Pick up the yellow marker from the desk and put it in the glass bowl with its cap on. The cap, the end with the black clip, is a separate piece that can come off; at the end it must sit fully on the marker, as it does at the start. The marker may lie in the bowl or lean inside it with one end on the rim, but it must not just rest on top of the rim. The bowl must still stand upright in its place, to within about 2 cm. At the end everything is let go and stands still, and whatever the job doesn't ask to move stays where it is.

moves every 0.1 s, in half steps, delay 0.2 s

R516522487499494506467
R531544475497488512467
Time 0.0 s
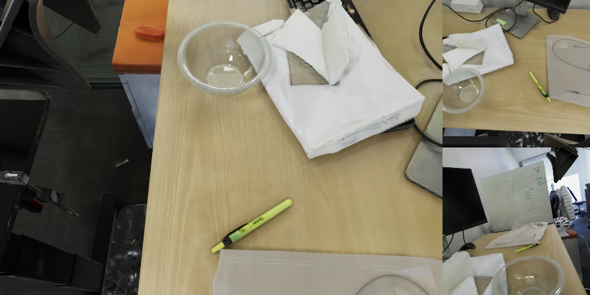C564 R472561308573568503504500400073

R534546474497488514479
R540558473494484517500
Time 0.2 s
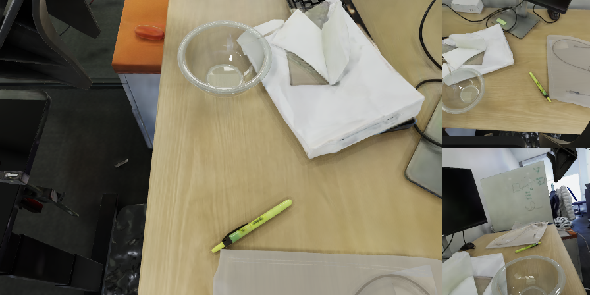C564 R474562306572569504505500400039

R541558475494478517505
R549562469494476517500
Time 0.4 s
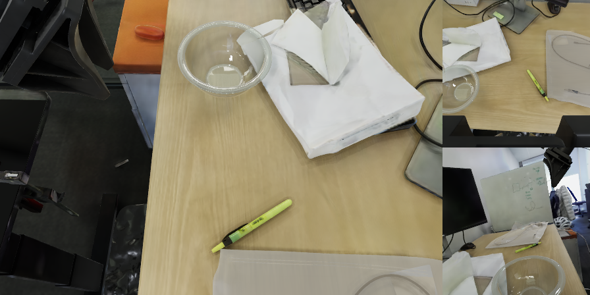C564 R476568303568573504507499400042

R537550474495480513500
R535554476495480513500
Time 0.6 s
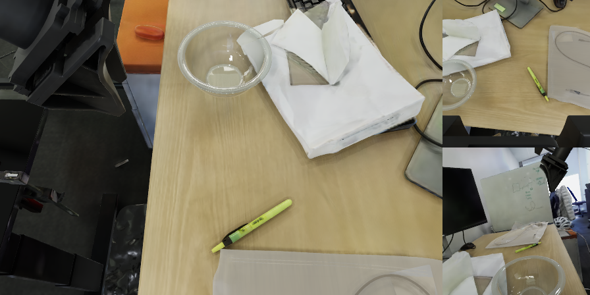C564 R480572301565576506511499401039

R537554476494478515500
R548564467494476517500
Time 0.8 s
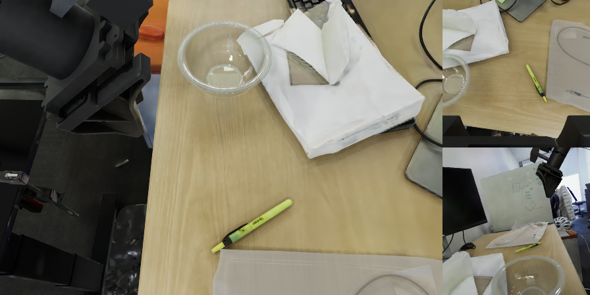C564 R482576299561579508515498401039

R534558474496482516500
R527562474496480517500
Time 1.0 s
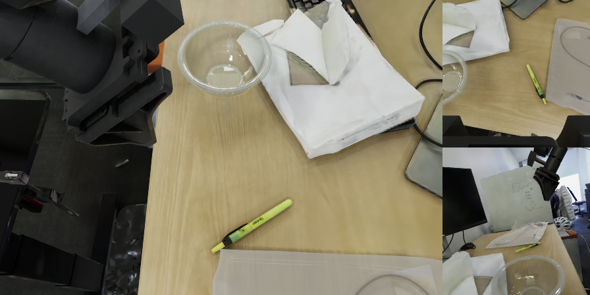C564 R487579296559581509520497402039

R529562474496478517500
R539570467495478521500
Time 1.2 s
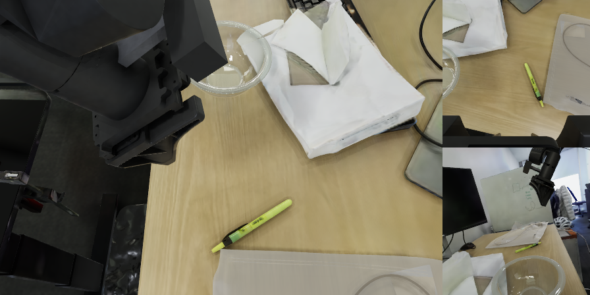C564 R489584294555583511523497403039

R523564475495482519500
R515572475496482524500
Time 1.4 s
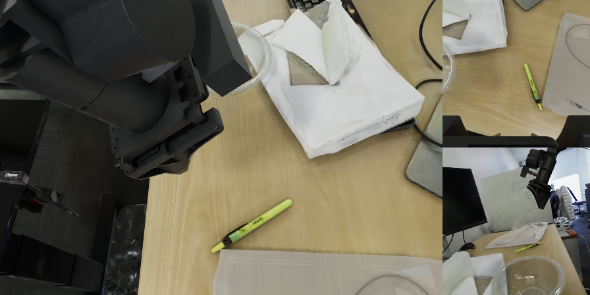C564 R494587291553584512528496404039

R512572476496480524500
R527580468495478526500
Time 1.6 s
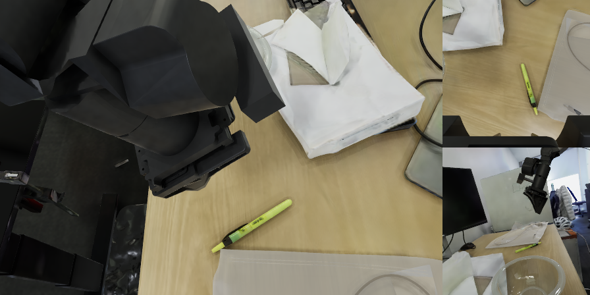C564 R496592289548587512531496405039

R513570474496482522500
R506574475497482526500
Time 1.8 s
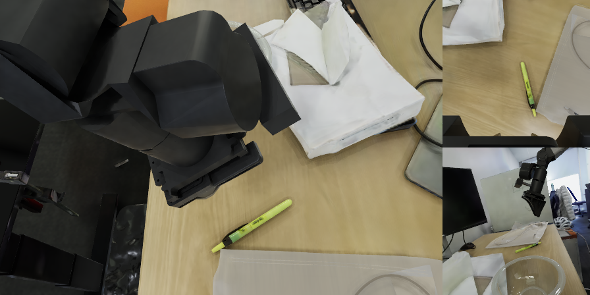C564 R501596287545588513535496406039

R504572476497482526500
R515572475496480524500
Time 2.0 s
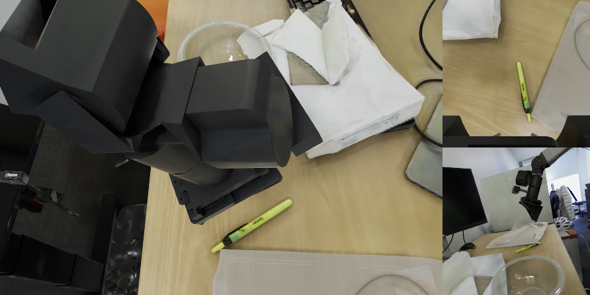C564 R502601285541590513539496408039

R506572477498482524500
R489556487498488522500
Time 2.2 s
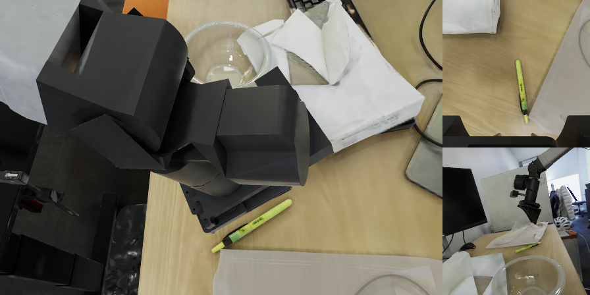C564 R506605283538592514542496410039

R486548488499490520500
R488542489499490518500
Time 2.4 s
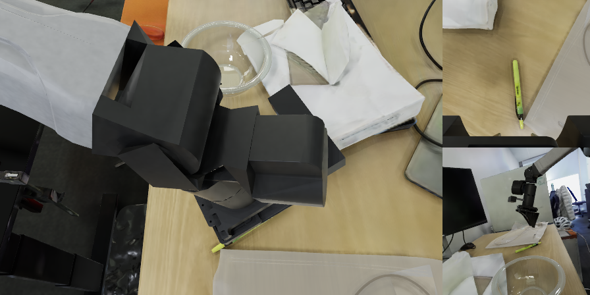C564 R508609281534593514546497411039

R493544486498490516500
R489546487498492516500
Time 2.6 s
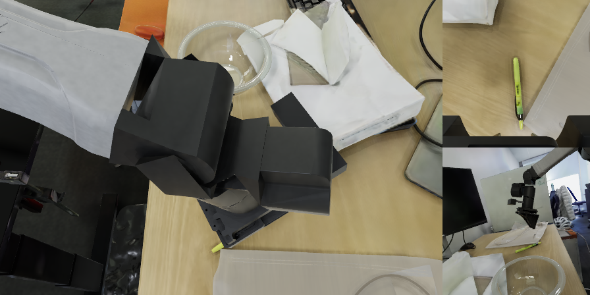C564 R508610281532594515547498412039

R483546487499494518500
R485542488499494518500
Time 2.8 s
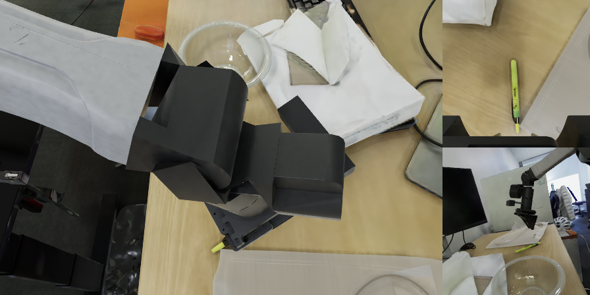C564 R510612280531594515549498413039

R489540487498494516500
R485540488498494516500
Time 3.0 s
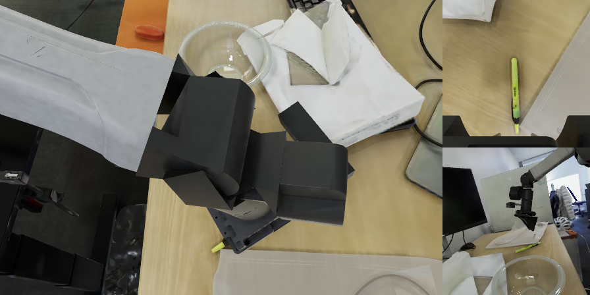C564 R510613280529594515550499413039

R482540489498496516500
R480536491498496514500
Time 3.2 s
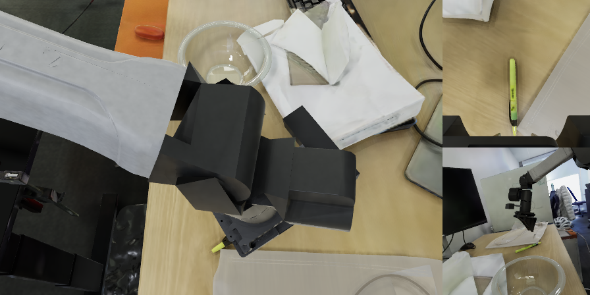C564 R511614279528595515551499414039

R479532493498498514500
R479528495499498512500
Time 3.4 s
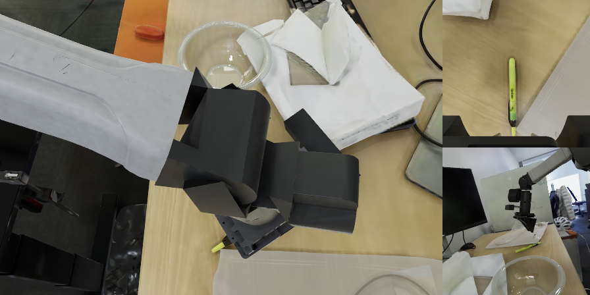C564 R511615279527595515552499414039

R481526495499498512500
R481526495499500512500
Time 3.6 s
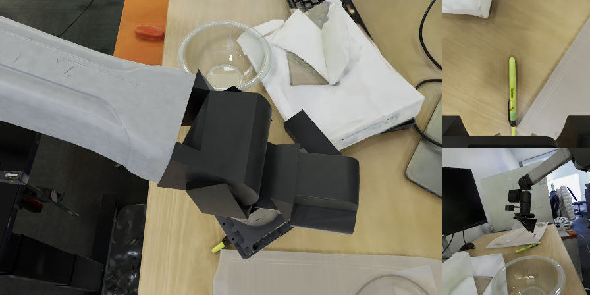C564 R511615279526595515552499415039

R481528493499500510500
R483524496499500510500
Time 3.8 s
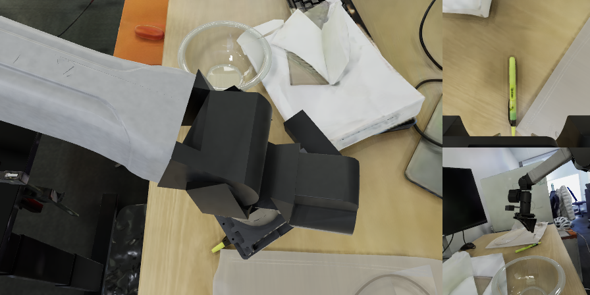C564 R511616279526595515552499415039

R486518497500500506500
R490510498
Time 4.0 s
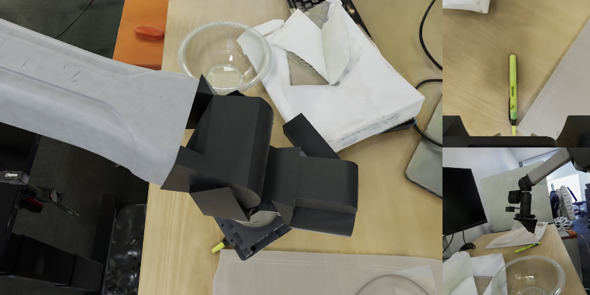C564 R510617278524596515552500415039

R494506500
R496504501
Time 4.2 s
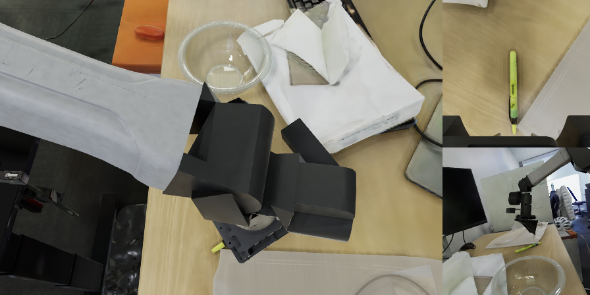C564 R509618278523596515552501415039

R498504501
hold
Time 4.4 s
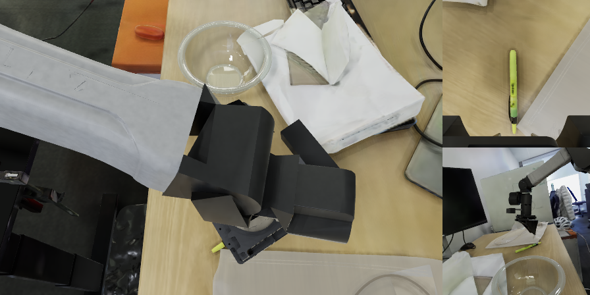C564 R508619278522596515552501415039

hold
hold
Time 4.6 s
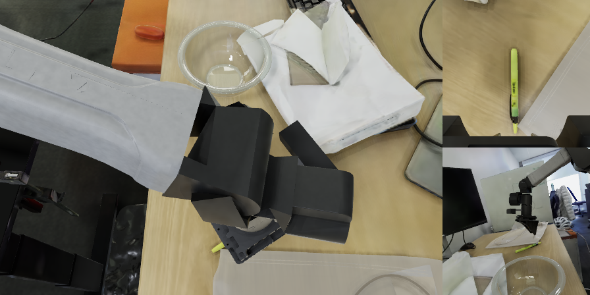C564 R508619278522596515552502415039

R521512514
R539524526500498500500
R553540534
R550542540
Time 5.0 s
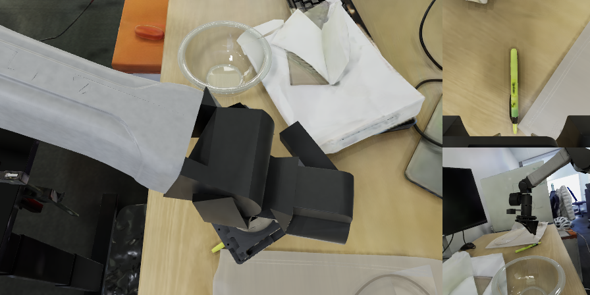C564 R510620278522596515552501415039

R537536540
R528524534
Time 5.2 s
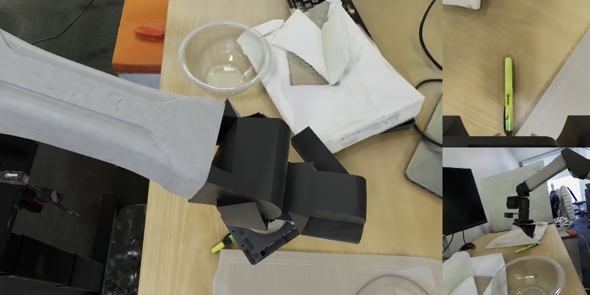C564 R515625280522596515553501415039

R520508520
R513506514
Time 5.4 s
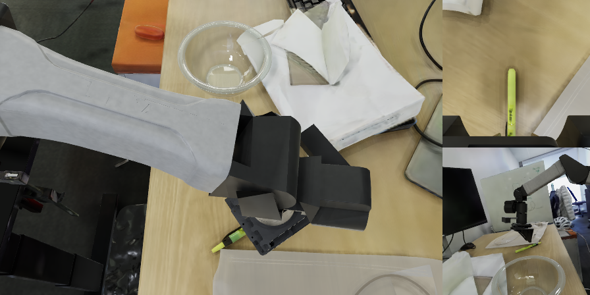C564 R517629283521597515554502416039

R510508511
R511512513
